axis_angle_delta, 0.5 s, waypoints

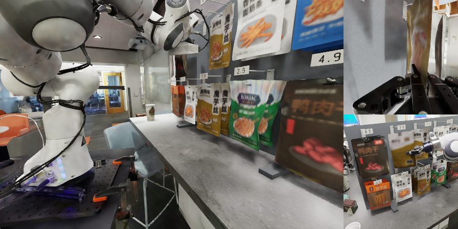R 509 304 498, 28 93 -24, -96 29 -1, 8. Camera 316 -531 291, 13 97 -19, 99 -14 -3

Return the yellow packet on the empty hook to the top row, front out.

position: -6.0 -2.0 0.7; rotation: -0.64 0.38 -0.67 5.8; gripper: 0.7
